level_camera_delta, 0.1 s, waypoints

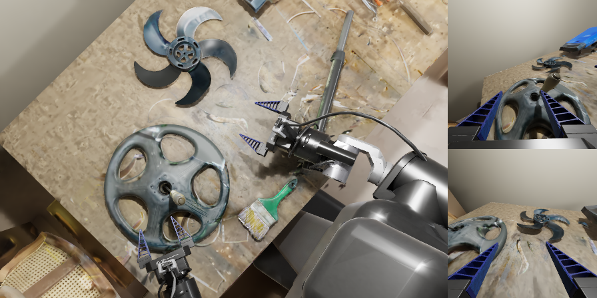R 77 1007 181, -87 26 42, 43 -1 90, 103. L -179 939 -121, -39 16 91, 92 16 37, 85. Camera 1166, 0 100 9, 100 0 0

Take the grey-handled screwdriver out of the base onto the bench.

L520525500505515511493
